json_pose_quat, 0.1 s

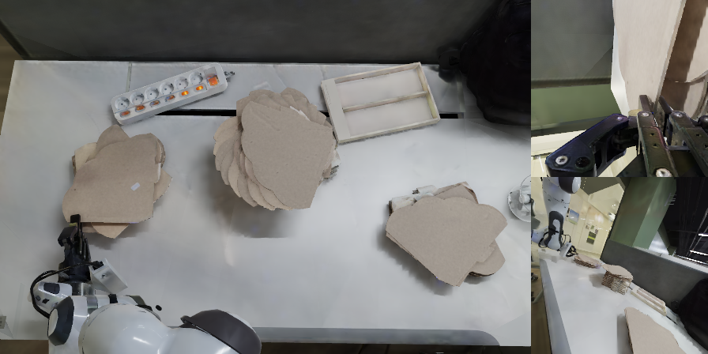R 497 613 85, 95 18 -26, -26 -5 -97, 11. Camera 255 167 1193, 30 0 -95, 0 -100 0
{"arm": {"position": [0.497, 0.613, 0.085], "rotation": [0.468, -0.611, 0.507, -0.389], "gripper": 0.011}}

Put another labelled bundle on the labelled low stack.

{"arm": {"position": [0.497, 0.611, 0.084], "rotation": [0.424, -0.642, 0.532, -0.354], "gripper": 0.020}}
